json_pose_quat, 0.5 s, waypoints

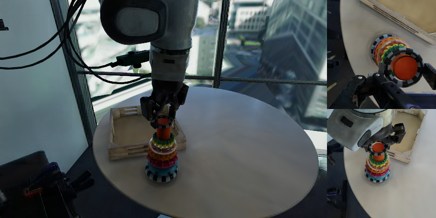R 486 -76 202, 3 20 -98, 100 5 4, 61. Camera 204 -437 487, 54 69 -48, 78 -63 -1
{"arm": {"position": [0.486, -0.076, 0.202], "rotation": [0.058, -0.686, -0.721, -0.081], "gripper": 0.061}}

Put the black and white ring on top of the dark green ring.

{"arm": {"position": [0.477, -0.077, 0.162], "rotation": [0.075, -0.687, -0.720, -0.062], "gripper": 0.021}}
